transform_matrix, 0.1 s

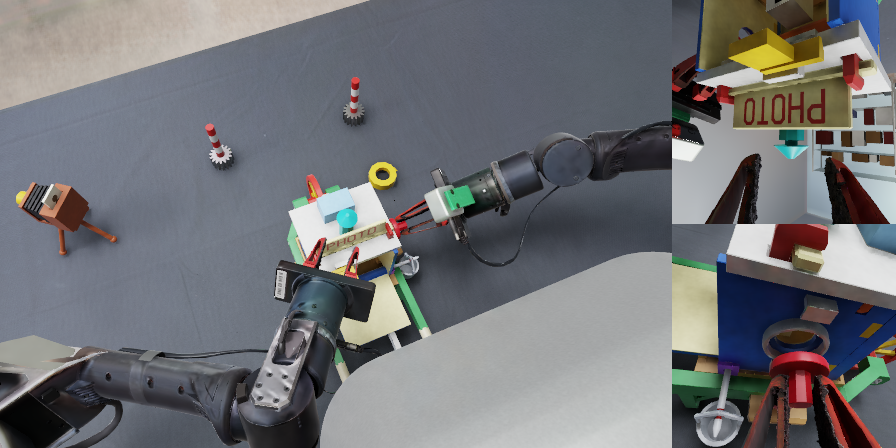R 393 -137 128, 16 86 -48, 96 -3 26, 11. L 359 -7 239, 68 -53 -51, 62 79 1, 34. Camera 169 79 783, 37 -16 -91, -40 -92 0
right matrix: -0.212 0.964 0.160 0.393 0.505 -0.032 0.862 -0.137 0.836 0.264 -0.480 0.128; gripper: 0.011
left matrix: -0.391 0.617 0.683 0.359 0.322 0.787 -0.526 -0.007 -0.862 0.014 -0.506 0.239; gripper: 0.034

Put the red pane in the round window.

right matrix: -0.222 0.962 0.161 0.393 0.506 -0.027 0.862 -0.135 0.834 0.272 -0.480 0.130; gripper: 0.000
left matrix: -0.392 0.617 0.682 0.359 0.323 0.787 -0.526 -0.007 -0.861 0.014 -0.508 0.239
